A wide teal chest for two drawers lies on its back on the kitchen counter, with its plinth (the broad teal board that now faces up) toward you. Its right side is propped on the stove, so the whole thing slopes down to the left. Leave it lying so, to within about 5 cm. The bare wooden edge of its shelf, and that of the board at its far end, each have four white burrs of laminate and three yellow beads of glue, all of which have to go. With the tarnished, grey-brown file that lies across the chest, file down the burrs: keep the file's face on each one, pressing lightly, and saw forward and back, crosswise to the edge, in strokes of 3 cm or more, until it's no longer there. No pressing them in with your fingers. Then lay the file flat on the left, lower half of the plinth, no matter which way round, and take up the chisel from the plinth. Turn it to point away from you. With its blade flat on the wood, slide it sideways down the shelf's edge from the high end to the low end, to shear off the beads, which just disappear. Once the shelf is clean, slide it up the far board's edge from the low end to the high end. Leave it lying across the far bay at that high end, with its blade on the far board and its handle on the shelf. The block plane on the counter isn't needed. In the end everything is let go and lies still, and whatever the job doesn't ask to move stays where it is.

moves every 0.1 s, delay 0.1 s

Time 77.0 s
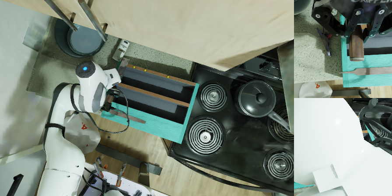C587 R454753268508598482407513533035e435657164

R503506513
R503506510
R504505507
R504505506
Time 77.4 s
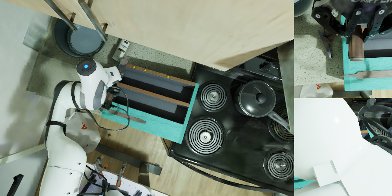C587 R454754270507598482406512533035e436658166

R503504505
R502503503
R501502502
hold
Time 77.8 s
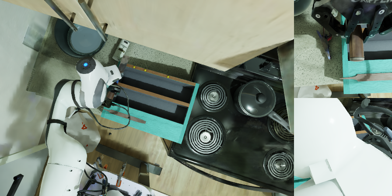C587 R455755271509598482406515532035e436660167

hold
R500498499
R500498499
hold
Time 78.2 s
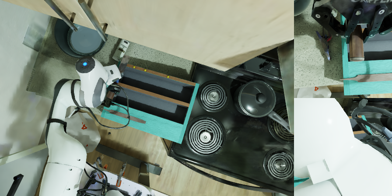C587 R455755271510598482407515533035e436660168

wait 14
R500501498
R500501498
R501510498499500501490
R503518499
R507524500498500502490
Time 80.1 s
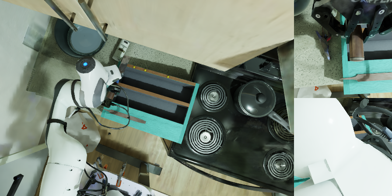C587 R455756270509598481407515533035e436660168

R510528502498500502490
R519522503
R526515503
R531508503500498502490
